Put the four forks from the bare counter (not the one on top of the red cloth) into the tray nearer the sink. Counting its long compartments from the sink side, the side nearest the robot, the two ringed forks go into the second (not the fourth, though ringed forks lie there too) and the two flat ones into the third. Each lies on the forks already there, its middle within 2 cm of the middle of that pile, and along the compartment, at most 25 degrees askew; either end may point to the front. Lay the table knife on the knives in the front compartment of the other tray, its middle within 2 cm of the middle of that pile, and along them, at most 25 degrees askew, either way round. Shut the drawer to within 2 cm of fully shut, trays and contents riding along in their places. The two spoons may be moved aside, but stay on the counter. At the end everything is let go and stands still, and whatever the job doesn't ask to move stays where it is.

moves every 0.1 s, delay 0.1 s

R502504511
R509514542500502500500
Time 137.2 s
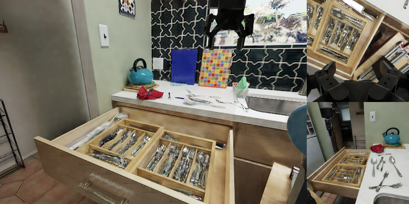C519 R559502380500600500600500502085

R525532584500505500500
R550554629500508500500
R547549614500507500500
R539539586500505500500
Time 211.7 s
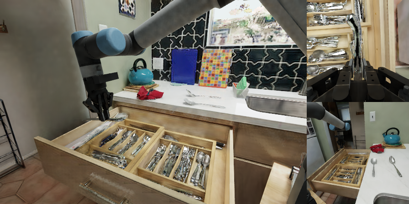C519 R452564383517598492452501412016

R493649509
R495637508
R498606505
R503592502
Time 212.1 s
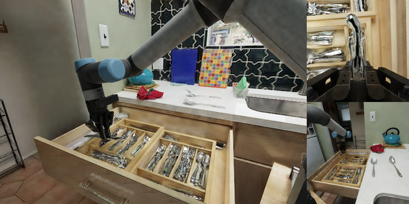C519 R450589385517598492452501412016

R504561501
R503542501
R502525501
R502513501
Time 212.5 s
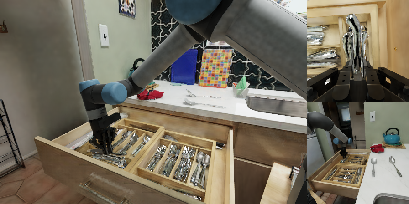C519 R451607385517598492452501412016

R501507501
R501504501
R501502501
hold
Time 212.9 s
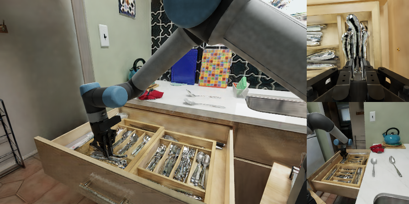C519 R451608385516598492452501412016

hold
hold
hold
hold
R499499500500499500514
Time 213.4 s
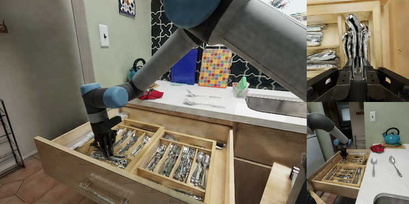C519 R451609385516598492452501412016

R499499500500499501508
R499499500500499500508
R499499500500500500508
R499498500500500500508
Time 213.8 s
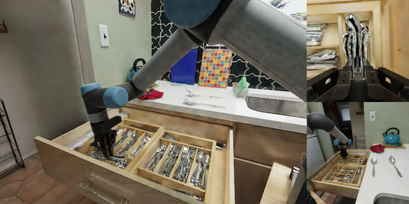C519 R451609385516598493453501412027

hold
hold
hold
hold
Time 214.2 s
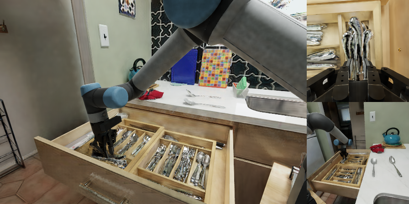C519 R451608386516598493453501412024

R498486501500501500500
R496453502500504500500
R495411503500508500500
R496374502500511501500
R498391501500510501500
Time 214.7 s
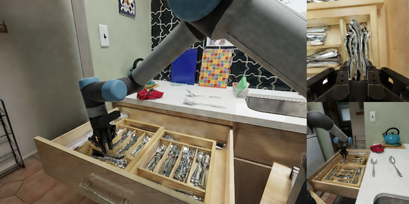C519 R450596386516598492449501414024

R502385499500510501500
R505405498500508500500
R505430498500506500500
R504454499500504500500
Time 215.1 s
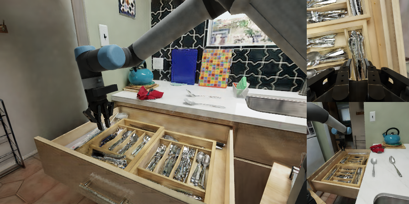C519 R450572386515598491444501417024

R502474499
R501487500
R501494500
R500497501
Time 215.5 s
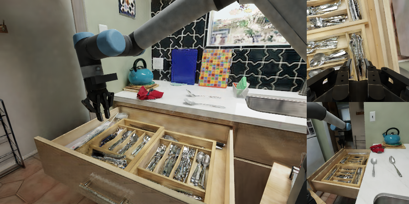C519 R451564385515598490441501419024

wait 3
R500502500
R500502500
R500502500
R500502500
hold
hold
R498508486503498498500
R494524452511495494500
R492543407522490489500
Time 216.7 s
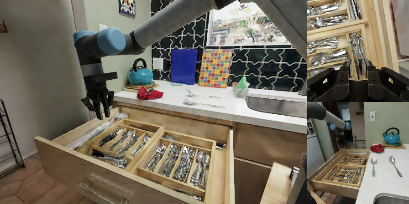C519 R450564384515598492442502419024

R493558364533485487500
R496550382529487489500
R502550367535485492500
R504535403526489495500
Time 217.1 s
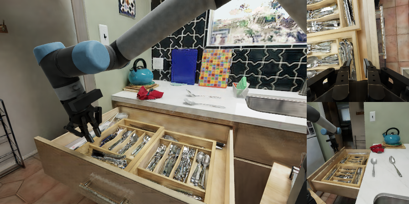C519 R448576356525595517452527417024

R508533399528488498500
R509526415524489500500
R508519437517492501500
R506513458511494501500
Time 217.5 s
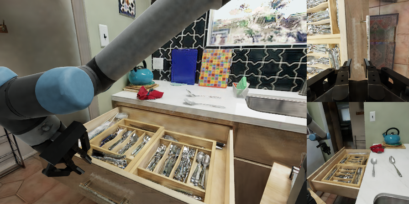C519 R450583334523589540460546420024

R505508477506497500500
R503505488503498500500
R502504494
R502503496
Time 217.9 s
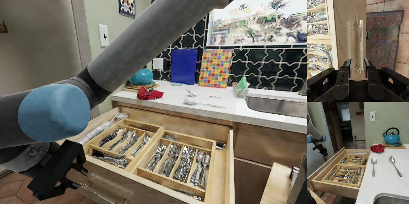C519 R450584329522587544462549422024

R502503498
R501502499
hold
hold
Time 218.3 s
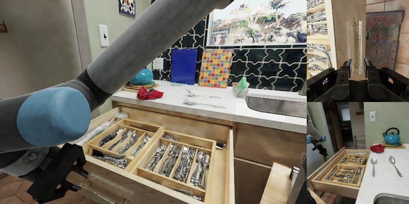C519 R451585328522587545463550422024

hold
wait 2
R499518503
R500558507
R503598511
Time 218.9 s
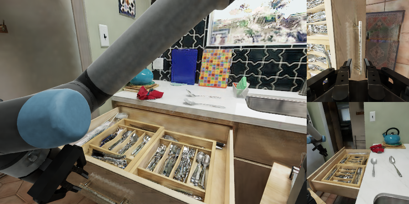C519 R451586328522587545463550422024

R506608512
R507587510
R506558507
R504532504
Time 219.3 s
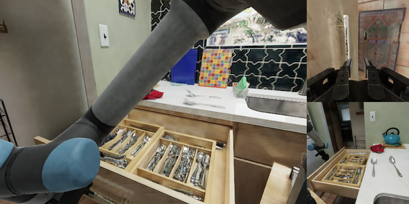C519 R452610330522587545463550422024

R502516503
R501507502
R501503502
hold
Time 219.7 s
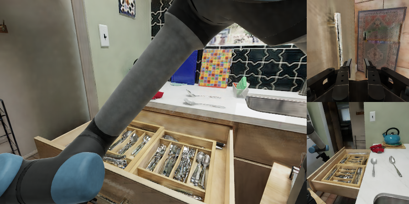C519 R452614331522587545463550422024

hold
hold
R502499503500500500476
R503499506500500500476
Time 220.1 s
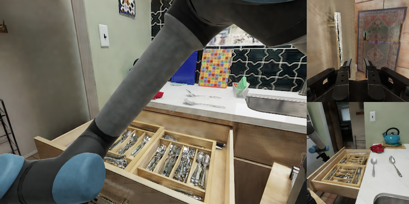C519 R453614331522587545463550422024

R504499508500500500476
R504498510
R504497510500500500483
R503496510
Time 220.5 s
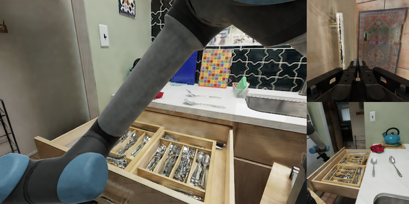C519 R454615333522587545463550422001

R502495509
R502495509
R502495509
R502495509
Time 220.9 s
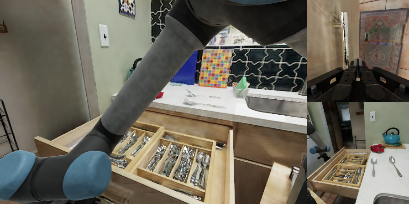C519 R455615335523586545463550422001

R502495509
R502494510
R502494511
R503494513
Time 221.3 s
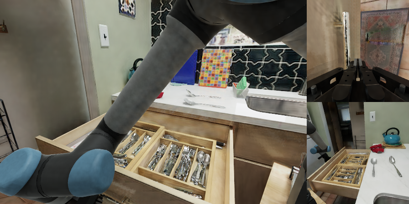C519 R456615338523587545463550422001

R505494516
R506494518
R504494515
R505494516
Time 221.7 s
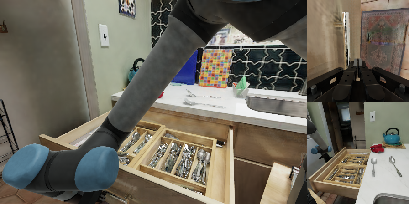C519 R458615341523587545463550422001

R505494517
R506494518
R507494520
R507494522
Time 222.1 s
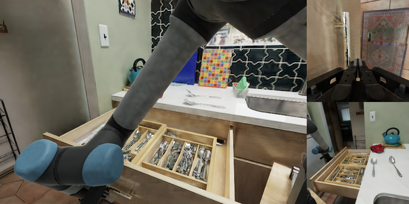C519 R460615345523587545463550422001

R508494523
R508494523
R508494523
R508494523
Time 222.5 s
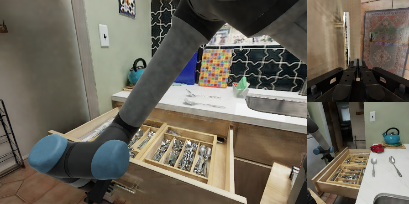C519 R462615350523587545463550422001

R508494523
R507494522
R507494522
R508494523
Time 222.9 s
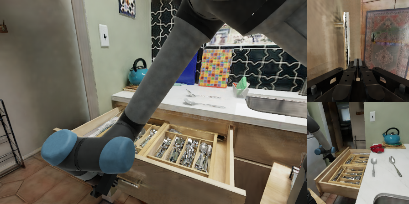C519 R465615355523587545463550422001

R508495523
R508495523
R508494524
R508494523
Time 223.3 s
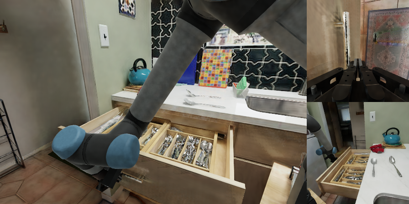C519 R468615361523587545463550422001

R508494524
R507494522
R507494522
R507494523
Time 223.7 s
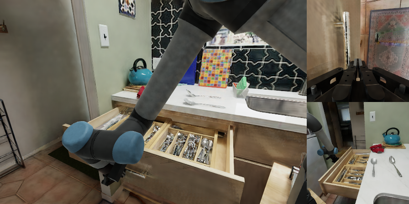C519 R470615366523587544463550422001

R508494523
R508495524
R508495524
R508494524
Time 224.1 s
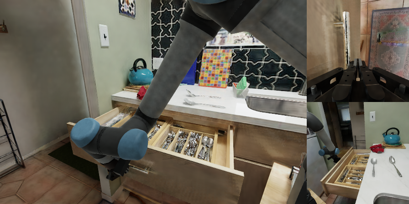C519 R473615371523587544463550422001

R508494524
R508494522
R508494522
R508494522
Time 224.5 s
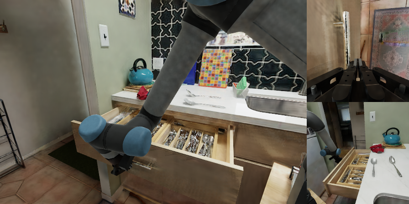C519 R475615377523587544463550421001

R508495523
R508495523
R508495524
R508495524
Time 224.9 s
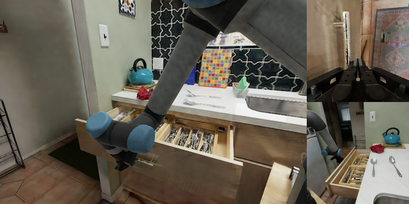C519 R477615381523587544463550421001

R508494524
R508494523
R508494523
R508494523
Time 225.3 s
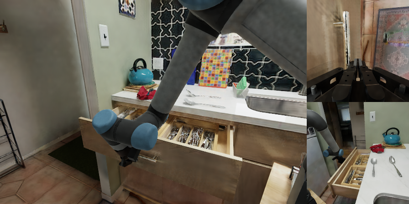C519 R480615387523587544463550421001

R508495523
R508495523
R508495524
R508495524
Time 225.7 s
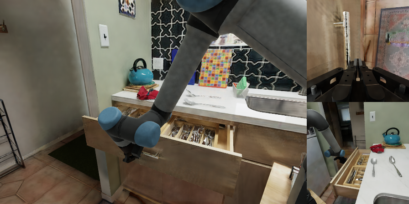C519 R483615392523587544463550422001

R508495524
R508495523
R508495522
R508496522
